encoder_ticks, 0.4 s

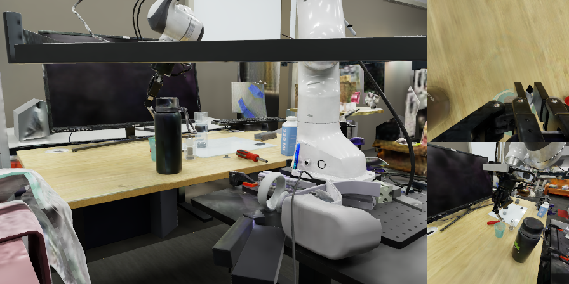R joints 42 4 -19 -133 38 149 100, 517 258 209, 14 38 -91, 94 -33 1, 14. Camera -585 776 286, 80 -58 -18, -59 -81 0
2523,2096,1837,535,2482,3740,3184,14

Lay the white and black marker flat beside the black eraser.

2523,2096,1835,536,2479,3729,3186,0
